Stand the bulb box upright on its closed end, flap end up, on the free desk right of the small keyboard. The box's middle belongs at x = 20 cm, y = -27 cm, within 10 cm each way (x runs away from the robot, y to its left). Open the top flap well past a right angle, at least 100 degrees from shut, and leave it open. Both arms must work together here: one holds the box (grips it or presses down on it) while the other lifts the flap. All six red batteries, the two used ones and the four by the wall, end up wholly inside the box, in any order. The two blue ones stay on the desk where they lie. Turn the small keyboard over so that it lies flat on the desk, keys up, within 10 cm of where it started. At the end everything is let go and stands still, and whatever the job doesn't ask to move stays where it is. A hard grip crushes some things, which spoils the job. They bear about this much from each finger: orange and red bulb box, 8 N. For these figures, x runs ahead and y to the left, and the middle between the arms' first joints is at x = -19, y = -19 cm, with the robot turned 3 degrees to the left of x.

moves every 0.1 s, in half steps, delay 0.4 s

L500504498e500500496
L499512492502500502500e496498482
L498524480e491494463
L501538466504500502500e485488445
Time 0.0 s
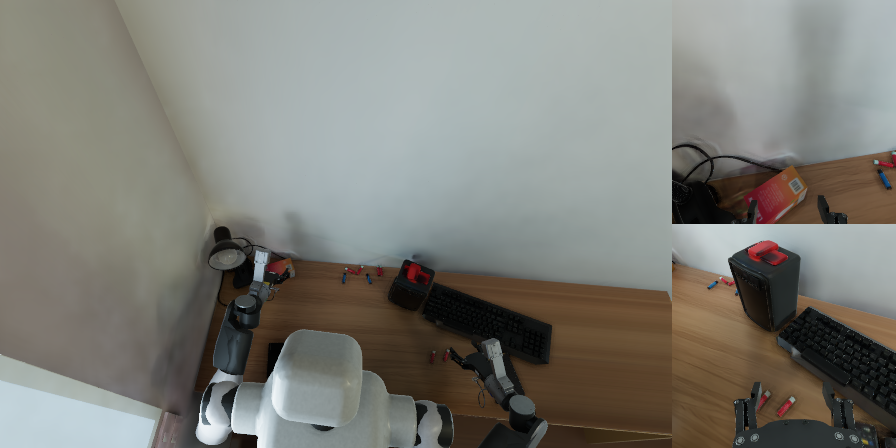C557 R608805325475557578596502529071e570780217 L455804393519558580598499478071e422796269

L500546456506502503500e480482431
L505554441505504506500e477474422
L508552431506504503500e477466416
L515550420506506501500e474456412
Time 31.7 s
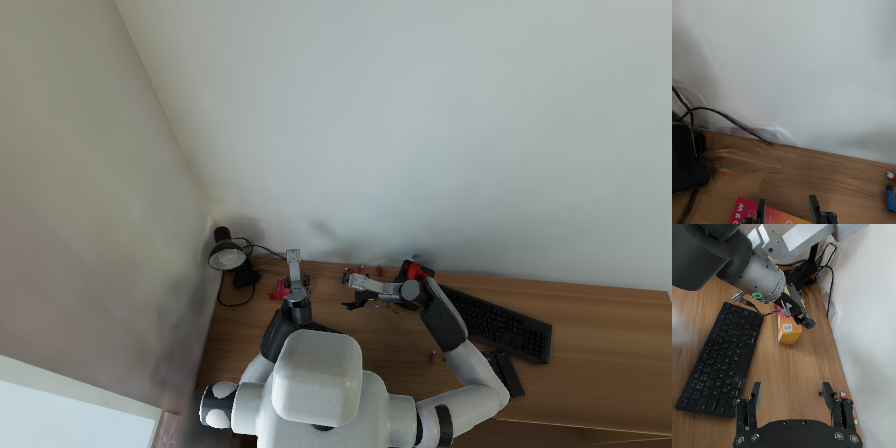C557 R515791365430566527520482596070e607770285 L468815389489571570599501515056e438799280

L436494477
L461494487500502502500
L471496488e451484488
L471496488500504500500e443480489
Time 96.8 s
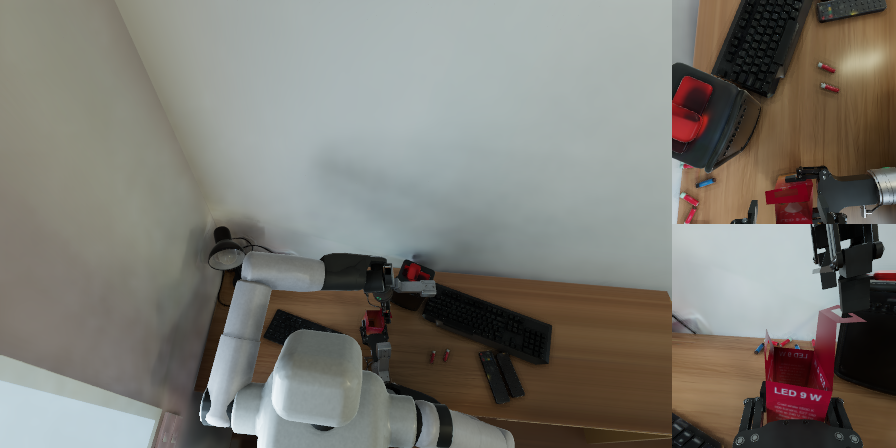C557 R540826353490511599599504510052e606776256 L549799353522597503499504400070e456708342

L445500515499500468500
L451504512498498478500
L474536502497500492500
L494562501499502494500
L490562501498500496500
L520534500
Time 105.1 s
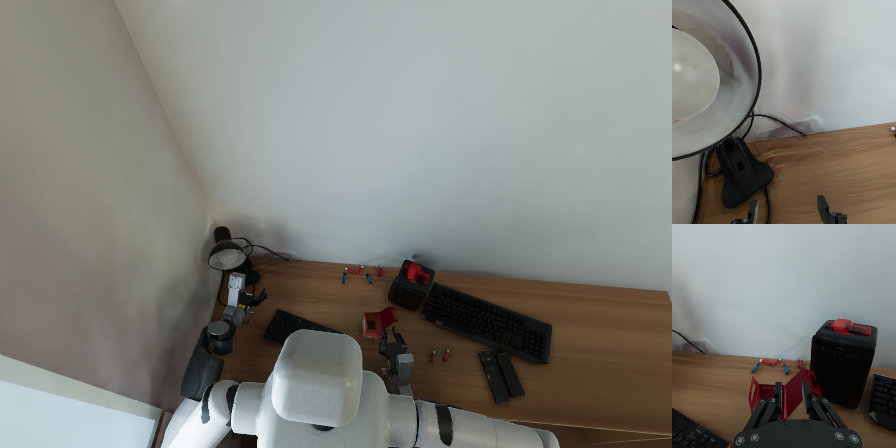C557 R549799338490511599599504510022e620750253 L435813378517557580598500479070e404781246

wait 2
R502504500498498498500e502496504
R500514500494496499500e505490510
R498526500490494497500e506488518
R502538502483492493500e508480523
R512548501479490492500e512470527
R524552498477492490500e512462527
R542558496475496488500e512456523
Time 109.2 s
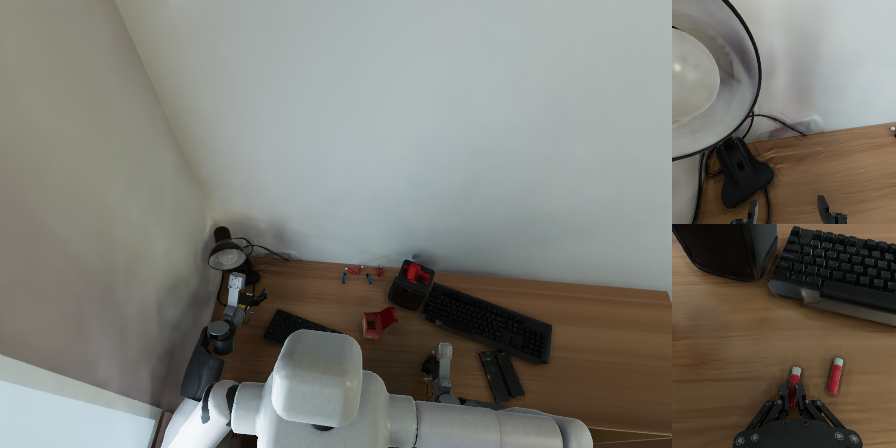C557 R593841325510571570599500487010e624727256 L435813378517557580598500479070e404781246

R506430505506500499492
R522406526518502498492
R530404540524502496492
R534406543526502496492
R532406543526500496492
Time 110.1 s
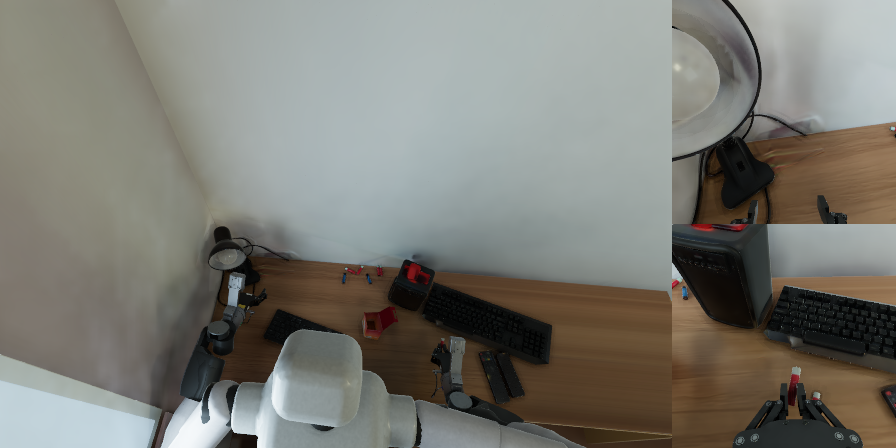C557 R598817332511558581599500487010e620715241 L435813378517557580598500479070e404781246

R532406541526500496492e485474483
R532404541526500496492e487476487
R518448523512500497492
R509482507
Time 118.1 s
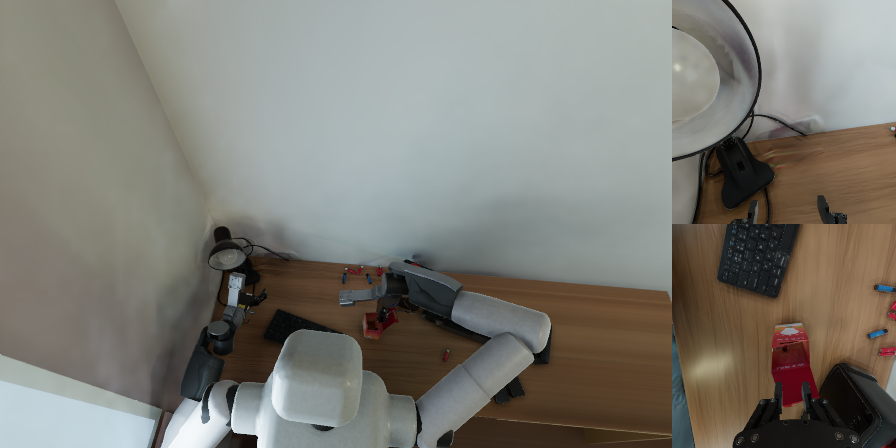C557 R542798348497600503505498600022e606701305 L435813378517557580598500479070e404781246

R498502498500500504500e506504495
R489516493499500510500e515520493
R479536486498502520500e527540488
R466554475495504533500e538560479
R461562465494510543500e545574464
R459564461494520549500e550582448
R462562459494528551500e550586429
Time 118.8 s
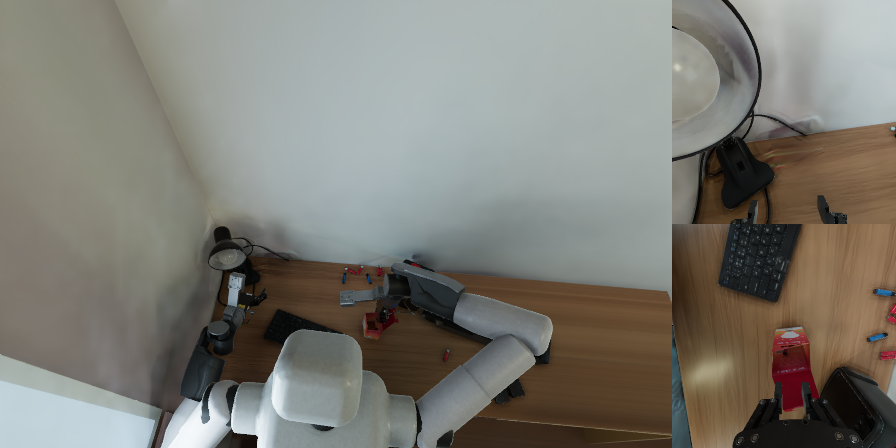C557 R540800348489599503506498600022e609705303 L435813378517557580598500479070e404781246

R474556460497538552500e547582412
R497556460494550549500e541568392
R522546470496562545500e530550379
R558546471497570534500e521528370
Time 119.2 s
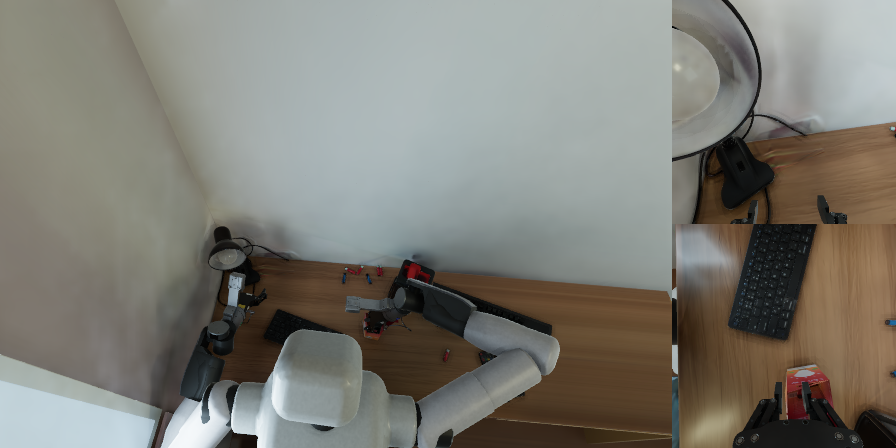C557 R530811343456590506517501599022e618719292 L435813378517557580598500479070e404781246

R603558463494578523500e508502365
R642570448489584511500e497476370
R500500500500500500500
R500500500500500500500
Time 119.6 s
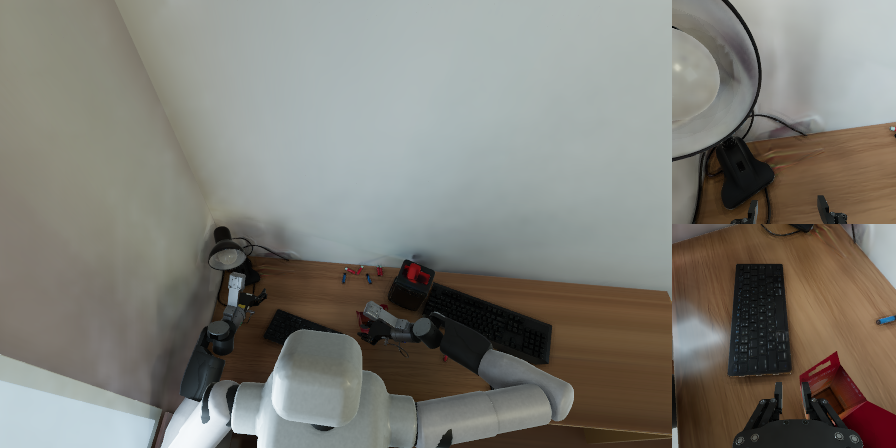C557 R531815341434567533553510584021e624729274 L435813378517557580598500479070e404781246

R497460552521518512500
R528518494496514502500
R502504496
hold
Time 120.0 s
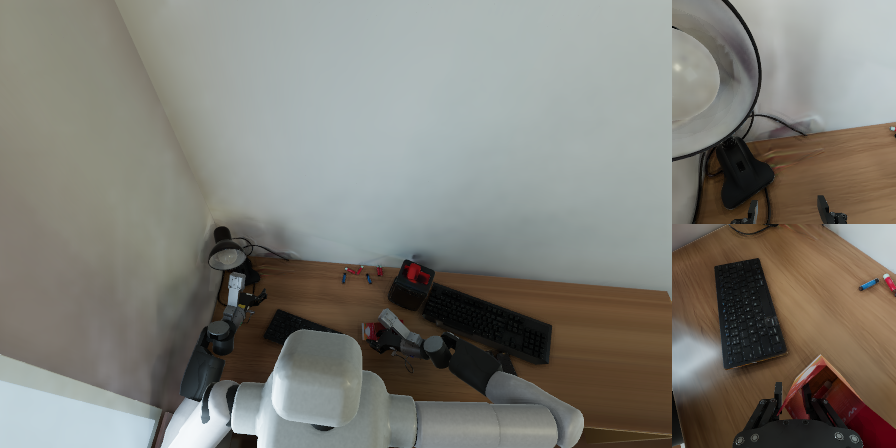C557 R532813344434563542559509580022e625730264 L435813378517557580598500479070e404781246

hold
hold
hold
hold
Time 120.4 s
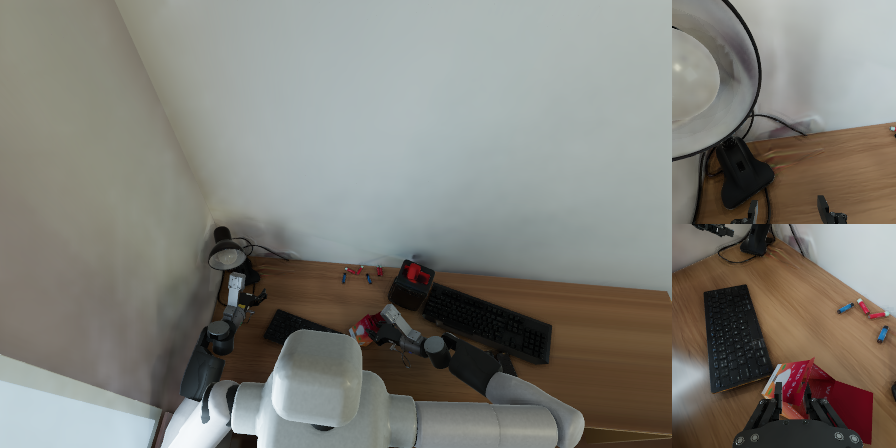C557 R536815343436563545564511576022e625730264 L435813378517557580598500479070e404781246

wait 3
R496500498502504500500
R492498499502508502500
R489498493502508504500
R491500493502508504500
R491502491502508502500
R491502493500506502500
R489500493500506504500
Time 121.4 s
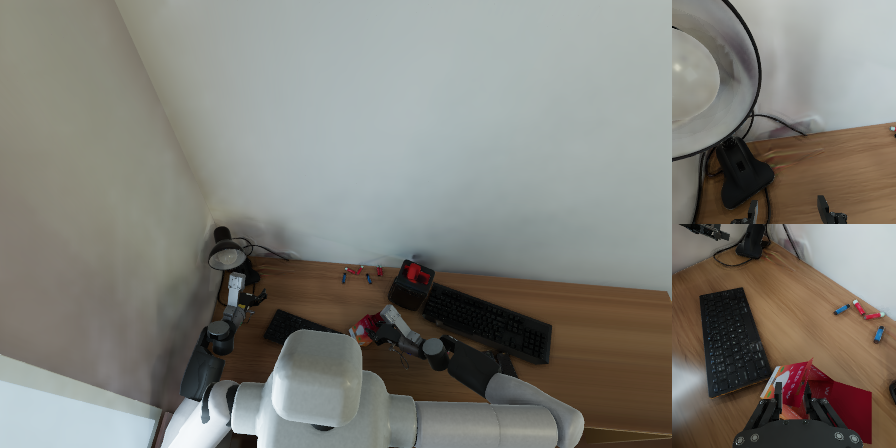C557 R535814344438561549567510573022e625730264 L435813378517557580598500479070e404781246

R490500495502508504500
R487500491502506504500
R487500491502506502500
R487500493502508502500
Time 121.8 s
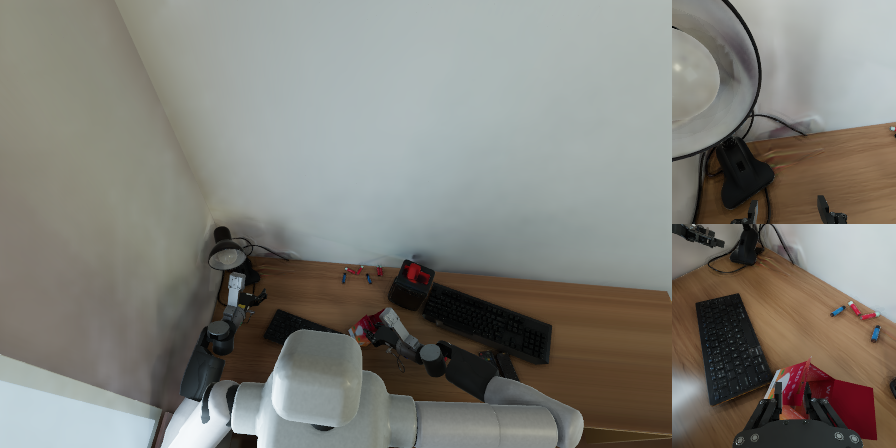C557 R534814344440559554571510569022e625731264 L435813378517557580598500479070e404781246

R487500491
R489502491502504504500
R490500495504506504500
R487504491502506504500
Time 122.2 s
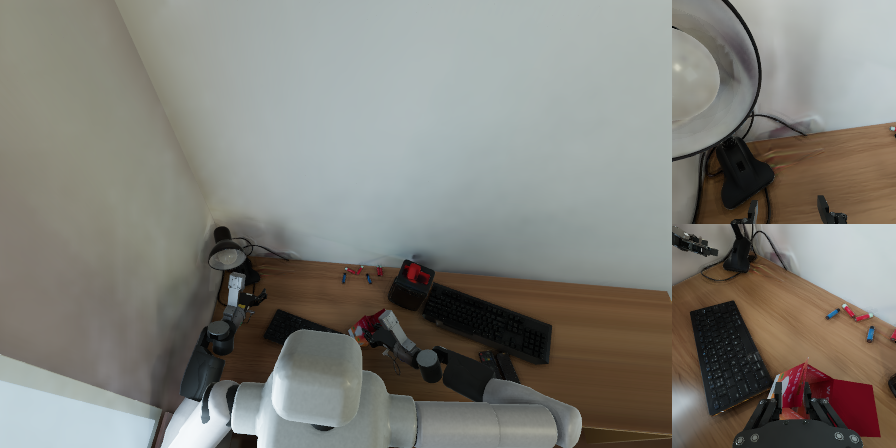C557 R533814343442557559576509565022e625731265 L435813378517557580598500479070e404781246

R487502491502506504500
R487502491502506504500
R489500493500506504500
R489502491500506504500
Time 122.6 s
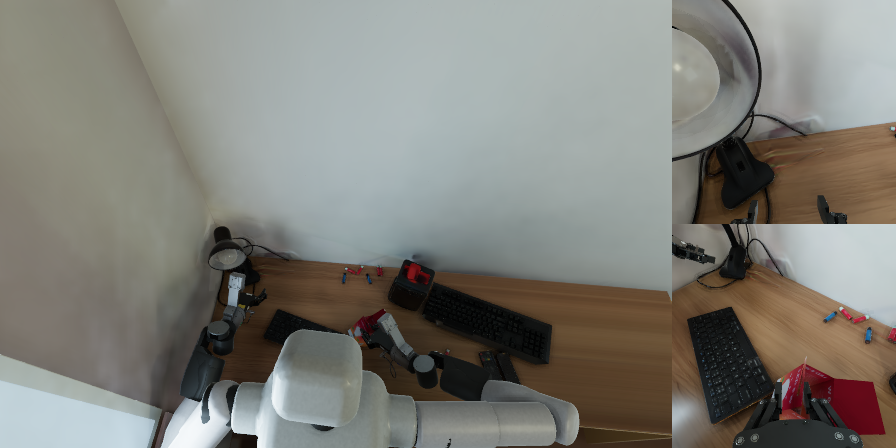C557 R531814343444553563578509562022e625732266 L435813378517557580598500479070e404781246

R487502493504506504500
R485504491504504504500
R487504491502506504500
R489504493502506504500
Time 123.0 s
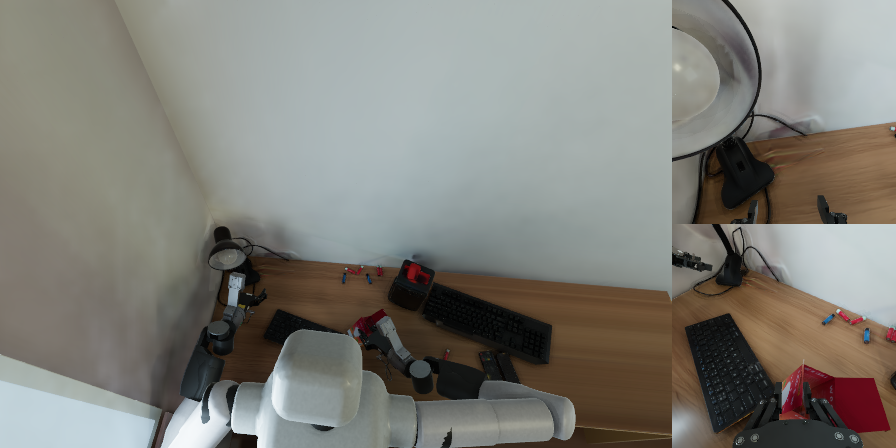C557 R530813342446551567581510558022e624734269 L435813378517557580598500479070e404781246

R489502491502504502500
R489504493502504502500
R487502493502506504500
R487504491502506504500
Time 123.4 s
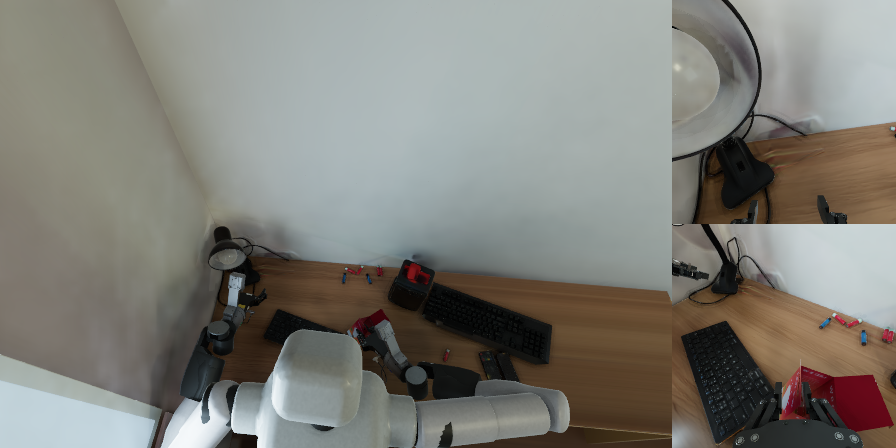C557 R528813342448546572583510554022e624736272 L435813378517557580598500479070e404781246

R487504491504504504500
R489504493504506504500
R491506493502504504500
R489506491502502502500
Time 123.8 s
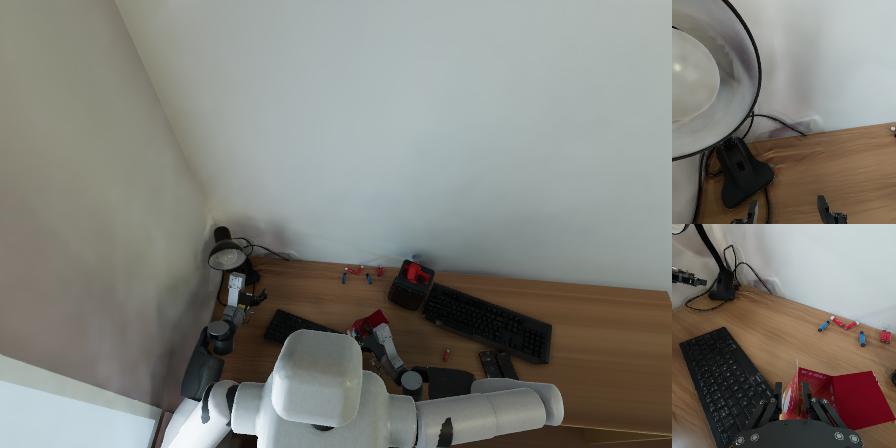C557 R526813341451543575586510550022e623739276 L435813378517557580598500479070e404781246

R492506495504504500500
R487504493
R487506491502502500500
R490504495504504500500
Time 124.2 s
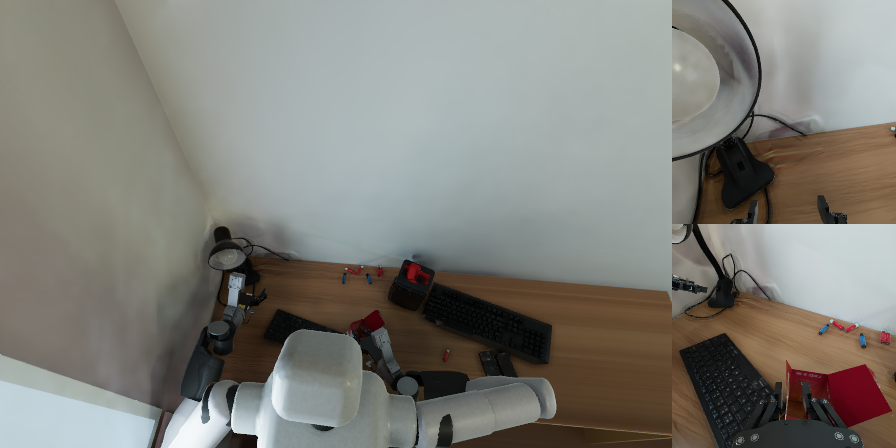C557 R525813341453540579587510548022e622743279 L435813378517557580598500479070e404781246

R489504493
R492504495502500496500
R492502497503500494500
R488502495503500494500
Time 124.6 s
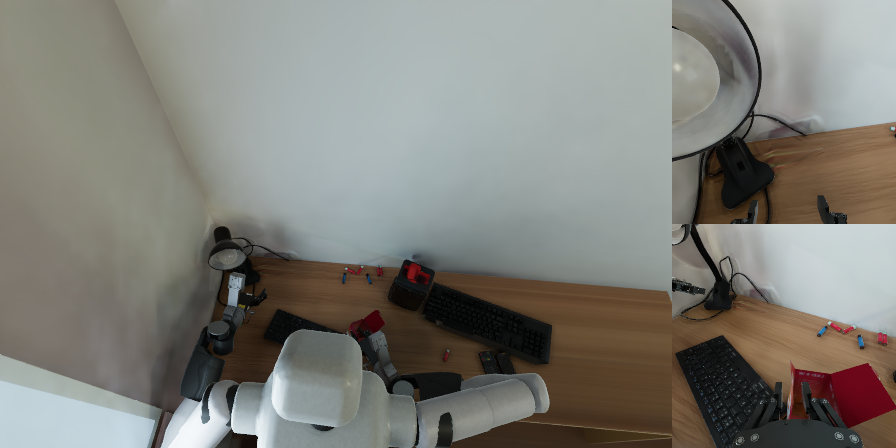C557 R523814340455538581589508545022e620746282 L435813378517557580598500479070e404781246

R490504495503500494500
R490502495503500494500e494516503
R492502497501500494500
R494502497
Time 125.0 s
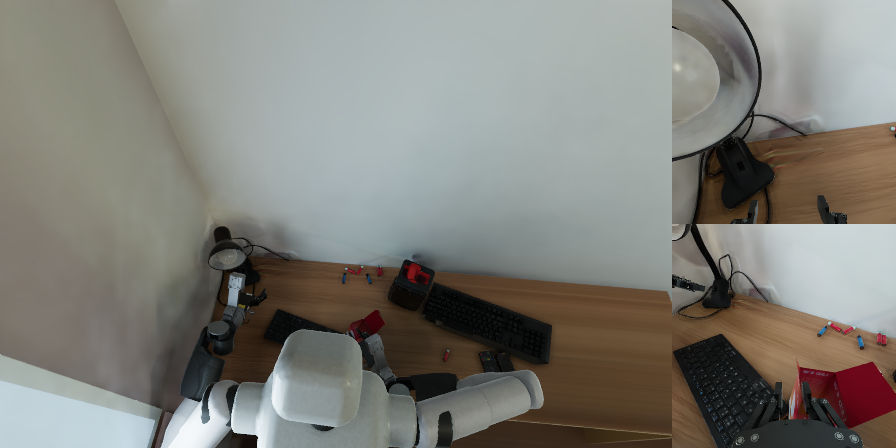C557 R522815339457538582589504545022e619749284 L435813378517557580598500479070e404781246

R494500499
hold
hold
hold
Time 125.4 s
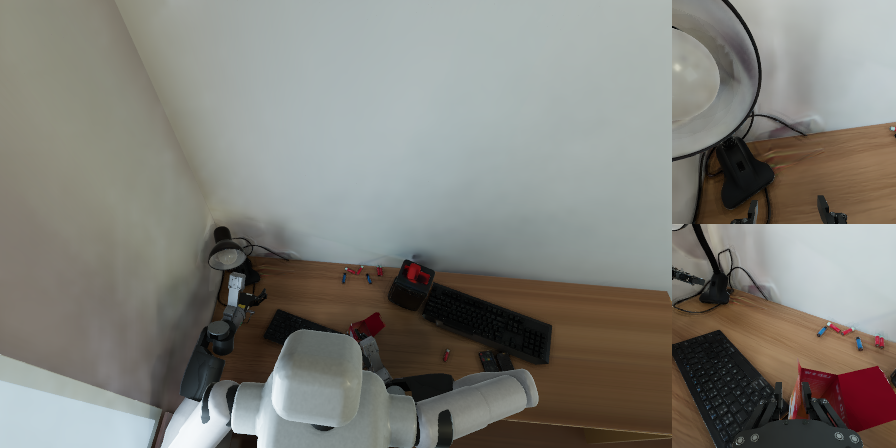C557 R521815339458538583589500545022e618751285 L435813378517557580598500479070e404781246

hold
R503484492507504511500
R509468483514508521500
R514486473510506517500
R515500469507504511500
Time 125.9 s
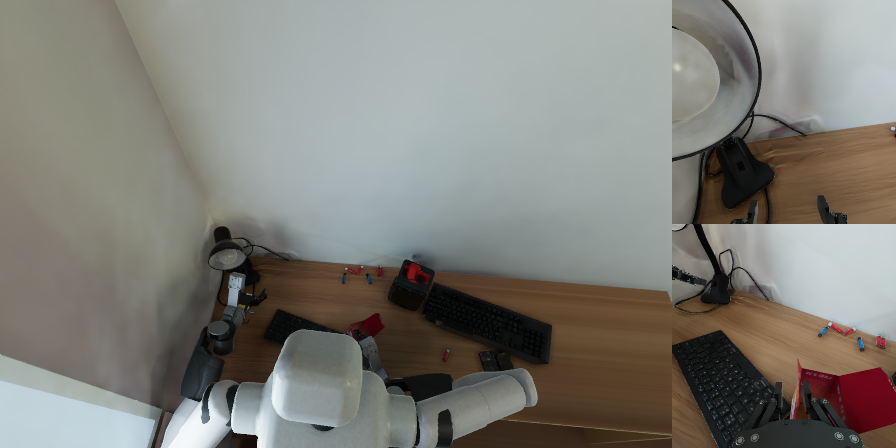C557 R520815339458538583589500545022e618752284 L435813378517557580598500479070e404781246

R518504470507506509500
R512506475503504508500
R510510475501502508500e502510472
R514510475505502508500e503512468
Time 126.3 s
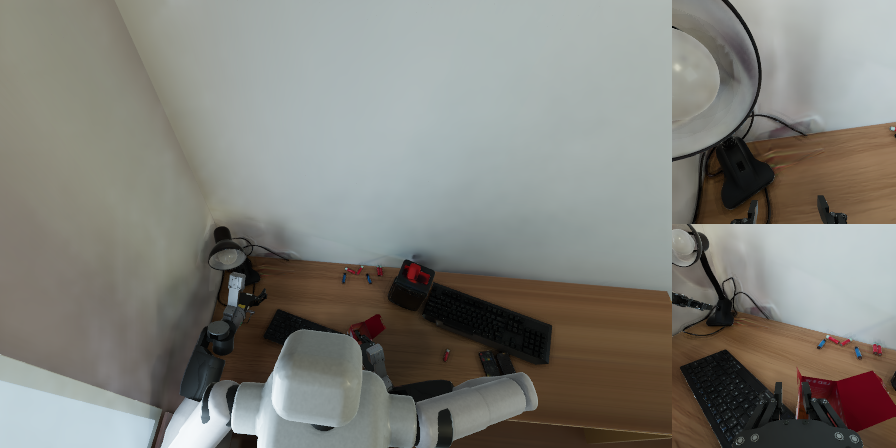C557 R522809335458523588591507542022e618753282 L435813378517557580598500479070e404781246

R522516474505504508500
R520516474503504508500
R512512481503502506500
R509516491502502504540
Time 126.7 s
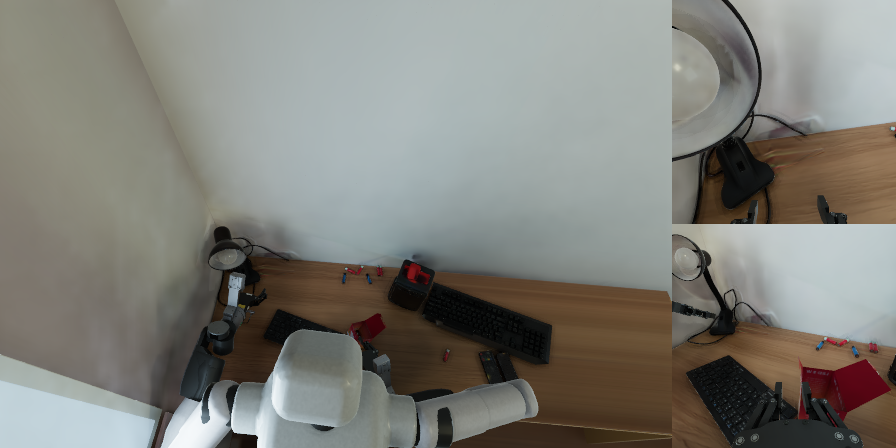C557 R524810330458517589591512540022e618756278 L435813378517557580598500479070e404781246

R512520501500502502540e500508478
R510520503500500502535e502506474
R514520501500502500516
R512518501500502500507
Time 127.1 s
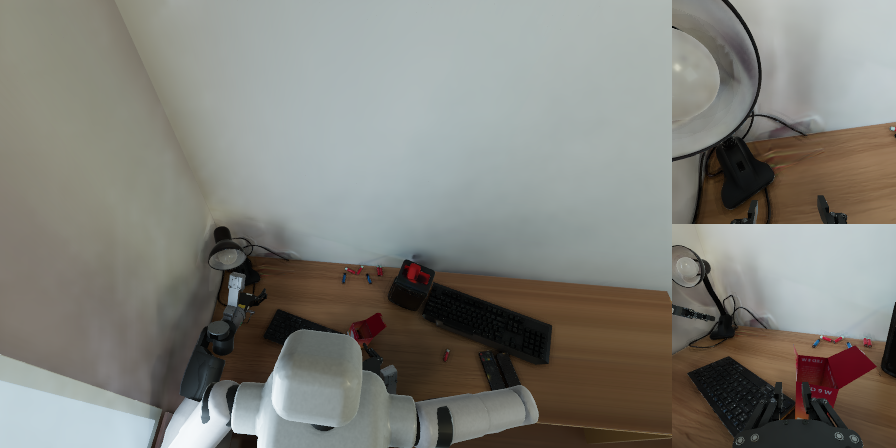C557 R527813327460513591591515538035e617758275 L435813378517557580598500479070e404781246

R508514501
R506512503
R506512503502500502500
R506510501e498506482
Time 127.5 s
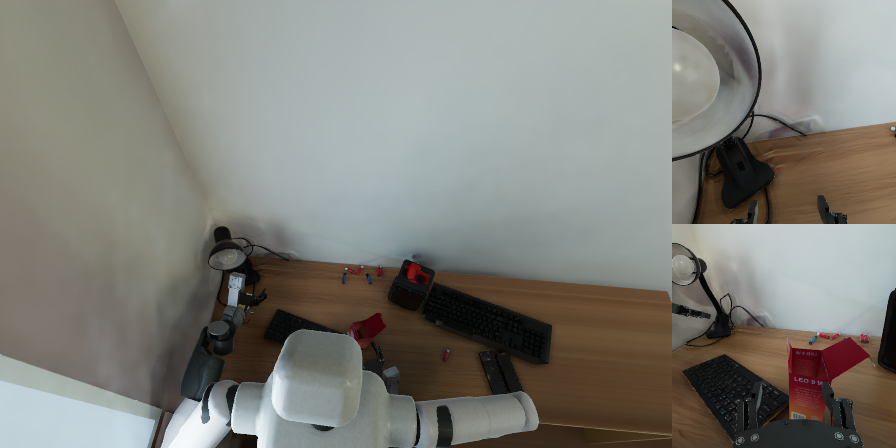C557 R529816328460512591591516538070e617759273 L435813378517557580598500479070e404781246

R504510502e500504478
R508510499
R508510499
R506508501
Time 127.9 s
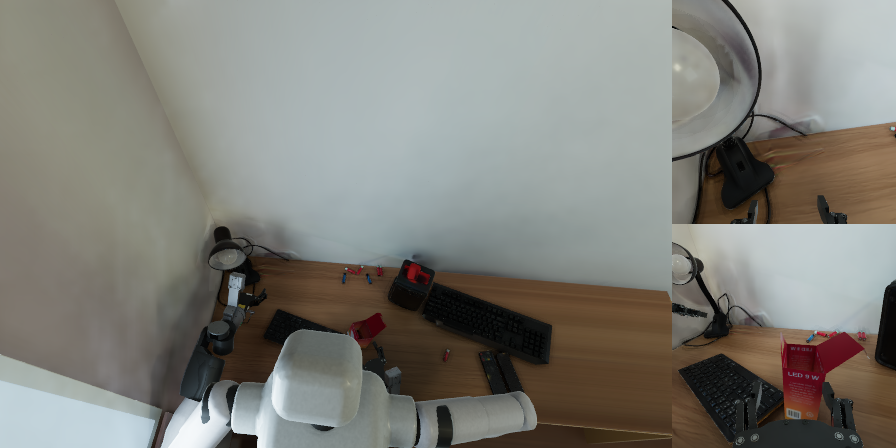C557 R530818328460511591591516538070e617760272 L435813378517557580598500479070e404781246

R506508501
R504508502502500502500
R504508502e497506488
R504508502e499504484
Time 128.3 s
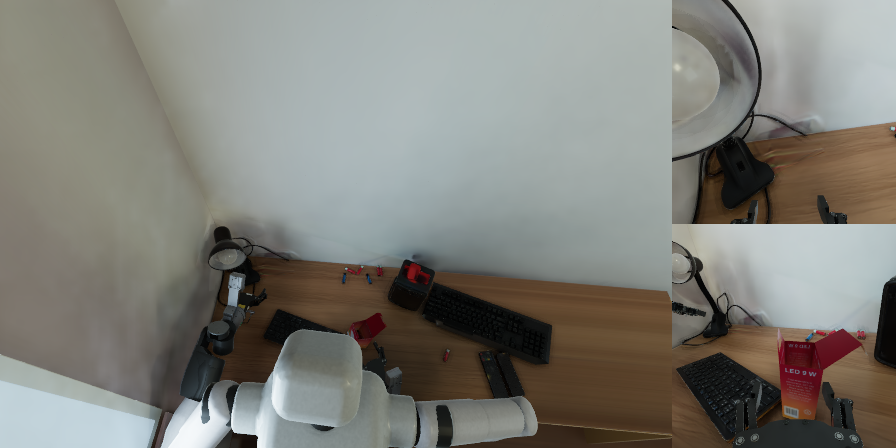C557 R532820328460511591591516538070e616761270 L435813378517557580598500479070e404781246

R506510499
R508510499
R506508501500500502500
R504506502
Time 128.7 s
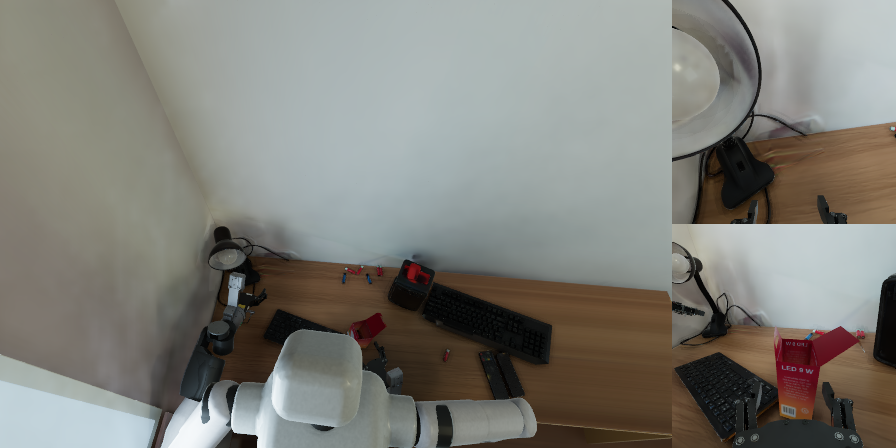C557 R532821329460510591591517538070e616762269 L435813378517557580598500479070e404781246

hold
hold
hold
hold
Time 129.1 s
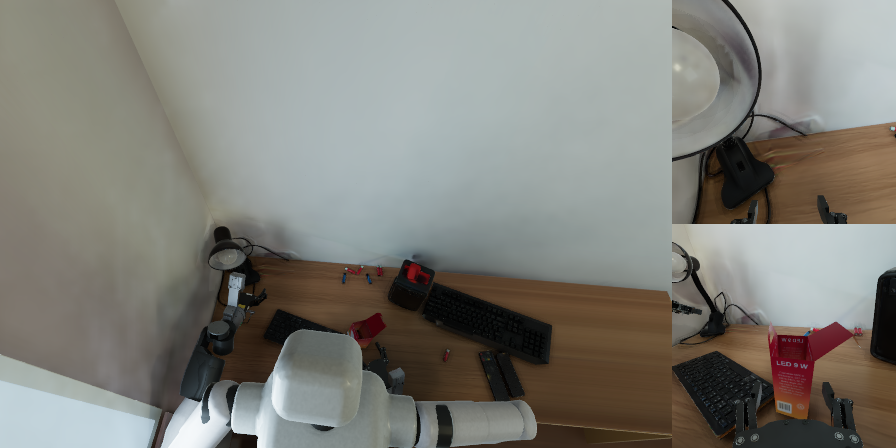C557 R534823329460510591591517538070e616762269 L435813378517557580598500479070e404781246

R495502510
R490502521500502500500
R488498527
R490498525
R492498523502502500500
R494498521
